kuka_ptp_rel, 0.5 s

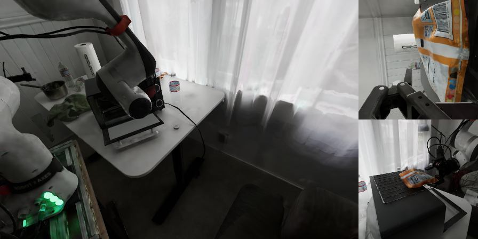R joints -12 0 8 -158 90 102 114, 369 222 232, 14 97 -19, -6 -18 -98, 74. Camera 197 -503 565, 42 65 -63, 81 -59 -7

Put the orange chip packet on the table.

PTP_REL {A1 0.27, A2 0.14, A3 -0.21, A4 0.12, A5 -0.03, A6 -0.03, A7 -0.16}
GRIP(34.4)
